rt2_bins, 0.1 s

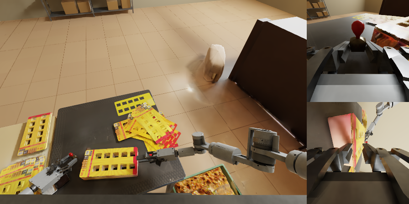R 409 76 86, -5 96 -26, -2 26 97, 25. L 423 495 45, 82 -39 -42, -43 -90 0, 37. Base. Camera 106 -1 940, 66 0 -76, 0 -100 0

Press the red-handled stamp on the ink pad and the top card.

0 128 128 128 128 128 128 165 128 128 128 128 128 128 255 128 128 128
